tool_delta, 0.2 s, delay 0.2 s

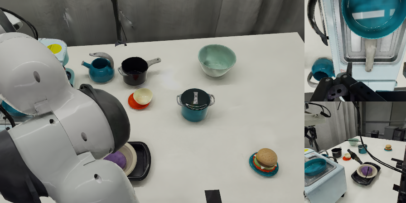R -442 649 672, 0 96 27, -100 0 0, 79. Camera 938, -1 77 63, 100 1 0

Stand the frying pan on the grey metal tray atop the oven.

R499499498500500500508
